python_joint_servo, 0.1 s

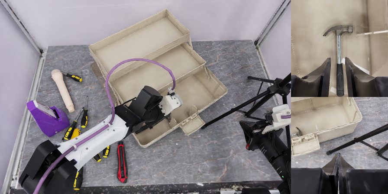R joints 0 28 40 -31 -12 -4, 229 -264 246, 92 22 -31, 24 -97 0, 0. L joints -43 102 70 -16 10 21, 322 -14 92, 35 -57 -74, -90 -42 -10, 21. Camera 28 37 842, 45 0 -89, -3 -100 -1
right.servo_j([0.005, 0.484, 0.706, -0.542, -0.212, -0.065])
right.gripper.move(0.000)
left.servo_j([-0.744, 1.787, 1.219, -0.283, 0.181, 0.368])
left.gripper.move(0.021)

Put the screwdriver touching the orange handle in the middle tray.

left.servo_j([-0.758, 1.556, 1.190, -0.369, 0.073, 0.258])
left.gripper.move(0.022)
